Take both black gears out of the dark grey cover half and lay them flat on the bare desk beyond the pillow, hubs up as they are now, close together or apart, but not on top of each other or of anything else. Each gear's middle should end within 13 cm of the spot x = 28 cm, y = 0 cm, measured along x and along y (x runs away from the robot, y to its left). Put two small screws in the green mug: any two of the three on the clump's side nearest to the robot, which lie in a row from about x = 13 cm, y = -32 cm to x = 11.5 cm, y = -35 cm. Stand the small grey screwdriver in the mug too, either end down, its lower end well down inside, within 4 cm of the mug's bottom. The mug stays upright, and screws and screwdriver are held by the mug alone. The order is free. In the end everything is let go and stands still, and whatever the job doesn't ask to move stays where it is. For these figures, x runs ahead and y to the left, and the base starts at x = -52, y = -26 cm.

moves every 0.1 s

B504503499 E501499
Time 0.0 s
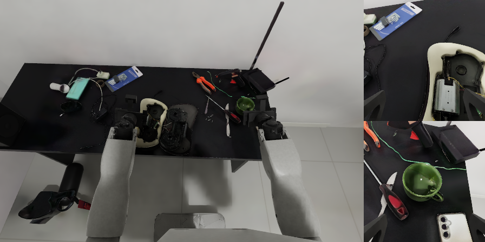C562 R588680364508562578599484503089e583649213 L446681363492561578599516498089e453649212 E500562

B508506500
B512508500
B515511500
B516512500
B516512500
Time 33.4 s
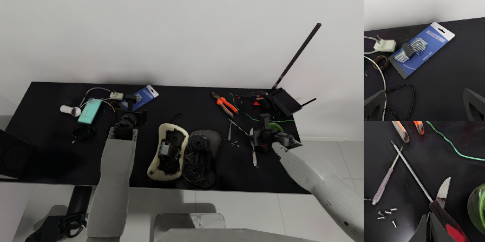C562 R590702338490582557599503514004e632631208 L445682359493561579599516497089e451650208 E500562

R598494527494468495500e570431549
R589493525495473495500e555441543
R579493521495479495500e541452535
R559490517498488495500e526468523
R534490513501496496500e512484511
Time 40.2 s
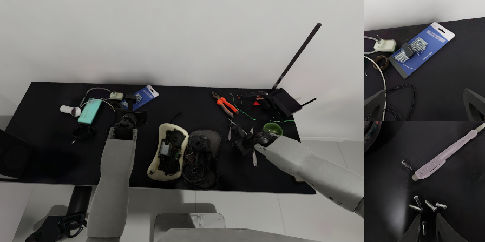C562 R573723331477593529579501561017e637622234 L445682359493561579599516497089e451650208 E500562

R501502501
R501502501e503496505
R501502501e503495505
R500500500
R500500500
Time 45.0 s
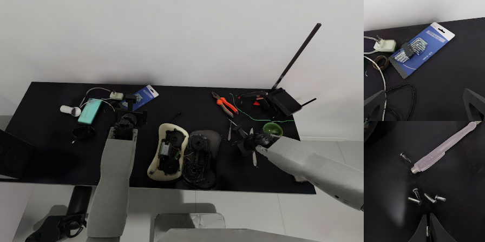C562 R575723329478593529579500561004e640619236 L445682359493561579599516497089e451650208 E500562

R497498502
R497498502
R498498502
R499499501
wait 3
R500496500501499500500
R500491500502499501500
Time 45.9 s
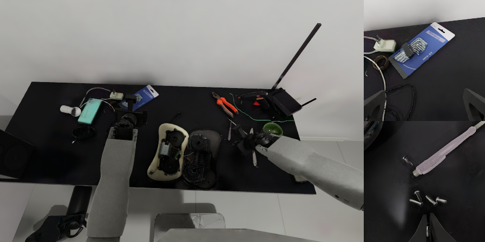C562 R574722330477593529579500561004e640619236 L445682359493561579599516497089e451650208 E500562

R501479500504497503500
R505471501506497504500
R521465506508500504500
R535464509509503505500
R550469511509507505500
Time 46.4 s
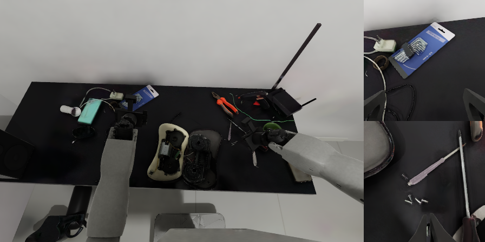C562 R579705335468585542579500561004e650610231 L445682359493561579599516497089e451650208 E500562

R560474512508510505500
R565485513503510502500
R566493513499509499500
R560501515496508497500
R551504515495507496500e500499502
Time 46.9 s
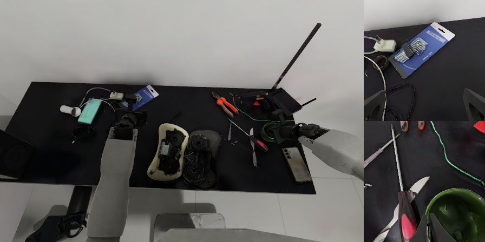C562 R606699340472583548587500549004e658600227 L445682359493561579599516497089e451650208 E500562

R534504512496505497500e497503503
R520505507498503498500
R507508498
R500507496
R499503498
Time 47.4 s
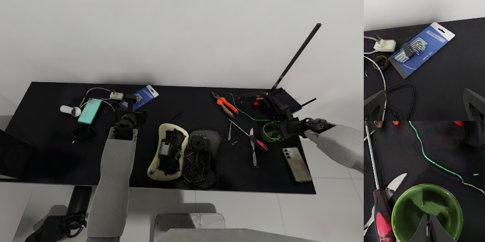C562 R616699345477585547589499545004e657601228 L445682359493561579599516497089e451650208 E500562

R500502498
R500502498
R501503498
hold
R500506500498500499500
R499510500495500498500
R497520502491500496500
R495524507489500494500
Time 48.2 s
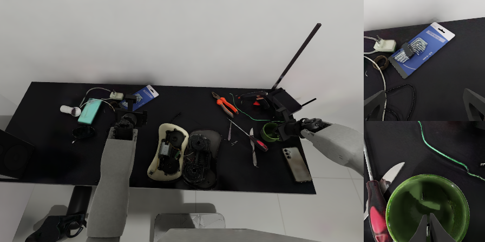C562 R617706343482591538589499545004e654604231 L445682359493561579599516497089e451650208 E500562

R494523509489501494500
R492520509490501496500
R494515508492500497500
R498513507494500497500
R498507506496500498500
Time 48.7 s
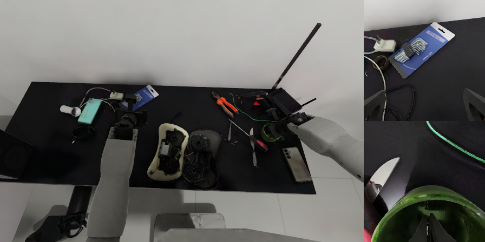C562 R615715345489597523590500545004e646610241 L445682359493561579599516497089e451650208 E500562

R499504504
R499501503e500496507
R500501501e502495505
R501498502
R504496505
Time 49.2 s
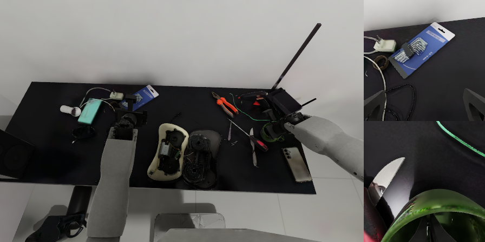C562 R613717345488597520589501545004e645610243 L445682359493561579599516497089e451650208 E500562

R503497503
R502498503
R502498502
R501499502
hold
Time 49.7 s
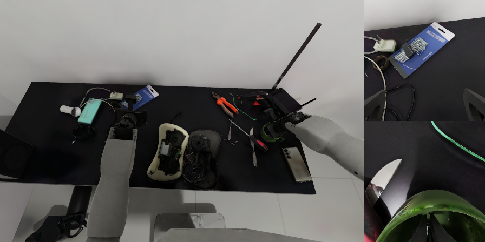C562 R614717345489597521589501545004e646610243 L445682359493561579599516497089e451650208 E500562

hold
hold
hold
R500500500500500500515
R500500500499500500515
R500500500499500500510
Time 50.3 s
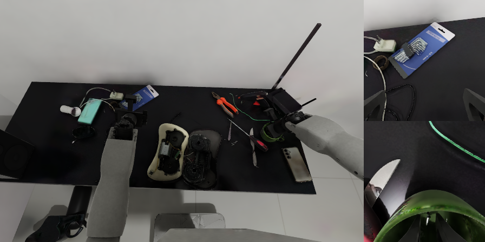C562 R614717346489597521589501545016e646610243 L445682359493561579599516497089e451650208 E500562

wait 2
R499501498
R499501498
R500495499
R500488500501500500500
R500473499506500503500
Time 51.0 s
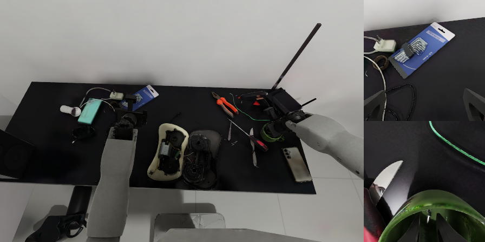C562 R613713347488597523589501545018e647608242 L445682359493561579599516497089e451650208 E500562

R503459499510500505500
R502453496515502506500
R499452494518504507500
R475473495514513506500e510497475
R456493498508521503500
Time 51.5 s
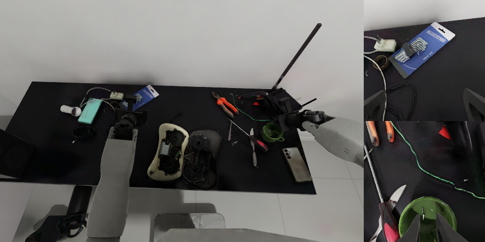C562 R614691350489586550595495530018e656602231 L445682359493561579599516496089e451650208 E500562

R433507501506524504500
R422510502506521507500
R442509500504514505500e465542497
R456511500500512503500e465536501
R472509503498511502500
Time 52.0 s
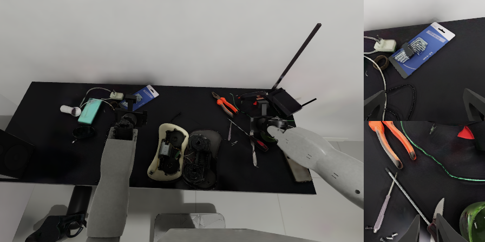C562 R589696350501583555600498501018e640620230 L445682359493561579599516497089e451650208 E500562

R461514506496515502500
R449524507492519503500
R438536508487522503500e416549522
R445543509486517505500e421541523
R456549510486512504500e429531525
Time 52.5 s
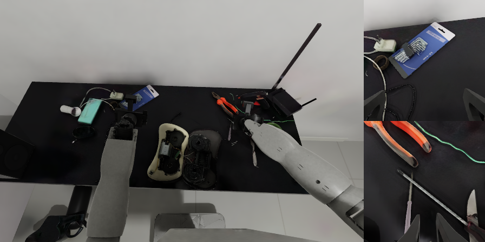C562 R576704352509588547598500481018e623632235 L445682359493561579599516497089e451650208 E500562

R470544508488508503500e445521522
R480535506491505503500e462512518
R488520504495502502500
R498510504498500501500
R504504504
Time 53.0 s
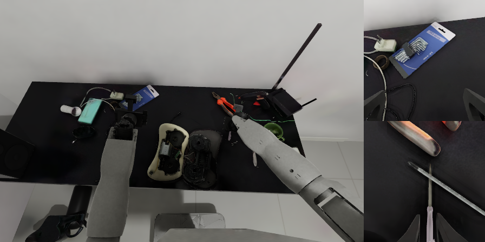C562 R568718355510593534597500474018e608638242 L445682359493561579599516497089e451650208 E500562

R502502502
hold
hold
R500501503
R501503505
R502504507500499500500
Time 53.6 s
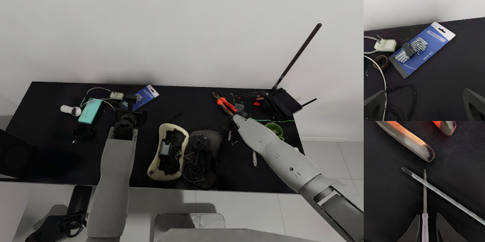C562 R570719356510593534596500474018e608637243 L445682359493561579599516497089e451650208 E500562

R500504506
R499504506
R499504506
R499505506500499500500
R499505506
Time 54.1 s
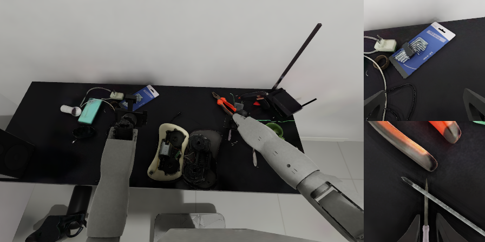C562 R570721359509593534597500475018e606637245 L445682359493561579599516497089e451650208 E500562

R499503504
R499502502
R498502501
R498503500
R498503500
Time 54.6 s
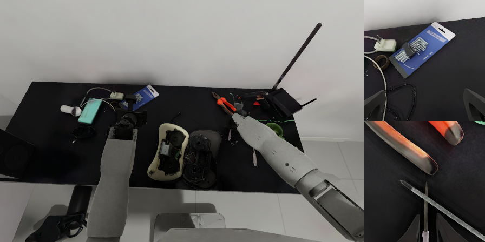C562 R570723359509594534597500475018e606637246 L445682359493561579599516497089e451650208 E500562

R498502501
R498502501
R499502501
R498502501
R500500500
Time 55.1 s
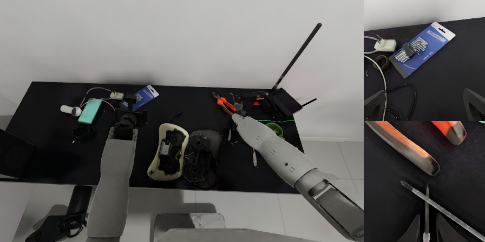C562 R570723360509594534597500475018e605637247 L445682359493561579599516497089e451650208 E500562

hold
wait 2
R500500500500500500482
R500500500500500500482
R500500500500500500493
hold
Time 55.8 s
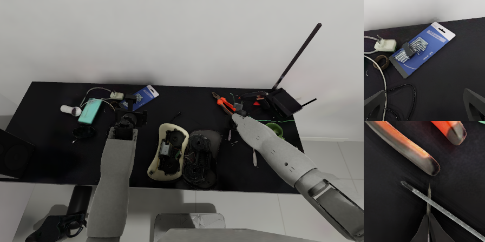C562 R570723360509594534597500476002e605637246 L445682359493561579599516497089e451650208 E500562

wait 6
R499499498
R499498496
R497497492
R498499488
R500501490
R501501491
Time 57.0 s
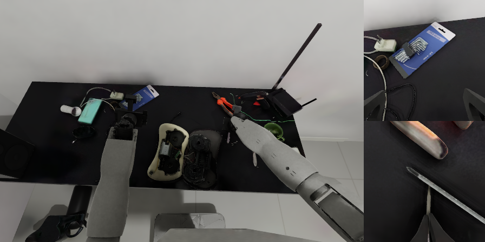C562 R568723356508594534597500477002e606638244 L445682359493561579599516497089e451650208 E500562

R501499493
R500499493
R501500494
R501499493
R501497493
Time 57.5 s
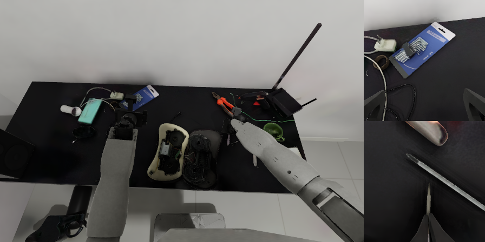C562 R567722353508594534597500477002e608638241 L445682359493561579599516497089e451650208 E500562

R501496495
R502498497
R503499499
R502499501
R502499501
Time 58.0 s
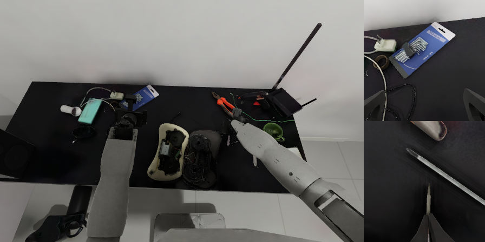C562 R567722351508594534597500476002e608638240 L445682359493561579599516497089e451650208 E500562

R502499501
hold
hold
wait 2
R500495500501500500498
R500491500503500499498
